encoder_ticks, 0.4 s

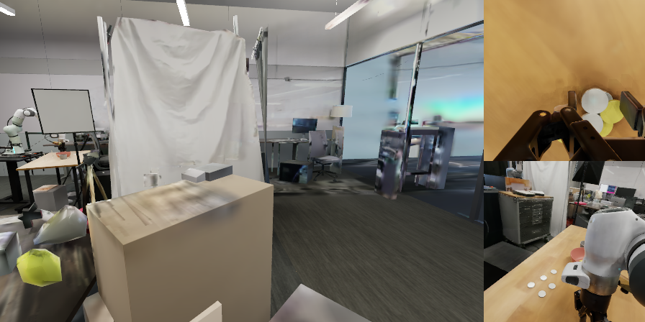R joints 7 30 13 -129 -3 153 -50, 463 196 20, -13 5 -99, -94 31 14, 46. Camera 2899 -3476 615, 7 98 -20, 100 -7 0
2126,2393,2195,578,2011,3783,1479,46

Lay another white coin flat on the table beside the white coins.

2139,2401,2184,581,2005,3793,1500,46
